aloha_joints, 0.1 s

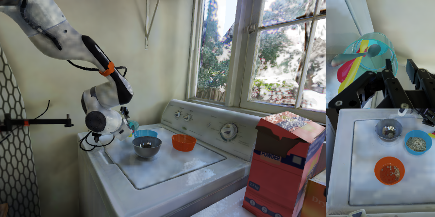R joints 14 8 7 -134 138 135 -66, 582 317 105, 62 75 -22, 15 17 97, 25. Camera 252 -489 326, 56 81 -17, 83 -56 6
[0.239, 0.137, 0.127, -2.338, 2.409, 2.358, -1.157, 0.30]

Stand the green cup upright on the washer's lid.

[0.251, 0.167, 0.136, -2.295, 2.425, 2.405, -1.169, 0.29]
